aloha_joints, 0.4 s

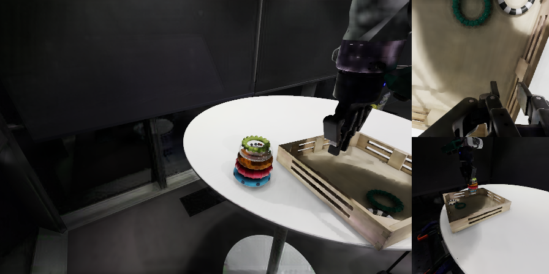R joints 10 -4 5 -138 -2 132 16, 459 118 114, -1 -2 -100, -2 100 -2, 27. Camera 278 557 360, 77 -42 -48, -50 -86 -4
[0.178, -0.076, 0.085, -2.413, -0.027, 2.299, 0.271, 0.31]

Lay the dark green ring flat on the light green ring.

[0.151, -0.288, 0.032, -2.665, 0.002, 2.354, 0.187, 0.32]
